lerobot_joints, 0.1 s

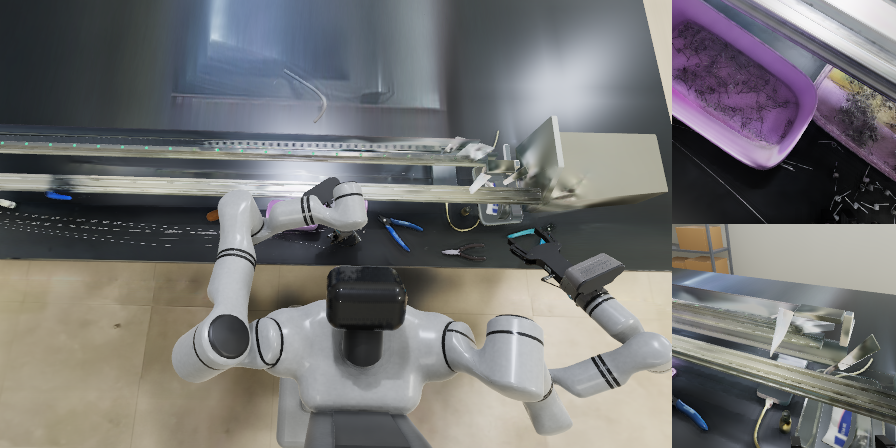R joints -23 100 -27 -100 -87 -102 117, 237 -416 155, 76 31 -58, 39 -92 2, 66. L joints -69 -110 126 85 122 99 -295, 263 24 9, 0 1 -100, 51 -86 -1, 10. Camera 43 55 1019, 25 -1 -97, 2 -100 2
{"right_j1.pos": -23.0, "right_j2.pos": 100.0, "right_j3.pos": -27.4, "right_j4.pos": -99.9, "right_j5.pos": -86.9, "right_j6.pos": -101.6, "right_j7.pos": 116.7, "right_grip.pos": 100, "left_j1.pos": -69.1, "left_j2.pos": -110.5, "left_j3.pos": 125.8, "left_j4.pos": 85.1, "left_j5.pos": 121.6, "left_j6.pos": 98.7, "left_j7.pos": -294.6, "left_grip.pos": 15}

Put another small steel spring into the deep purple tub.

{"right_j1.pos": -23.0, "right_j2.pos": 100.0, "right_j3.pos": -27.4, "right_j4.pos": -99.9, "right_j5.pos": -86.9, "right_j6.pos": -101.6, "right_j7.pos": 116.7, "right_grip.pos": 100, "left_j1.pos": -69.1, "left_j2.pos": -110.5, "left_j3.pos": 125.8, "left_j4.pos": 85.1, "left_j5.pos": 121.6, "left_j6.pos": 98.7, "left_j7.pos": -294.6, "left_grip.pos": 10}
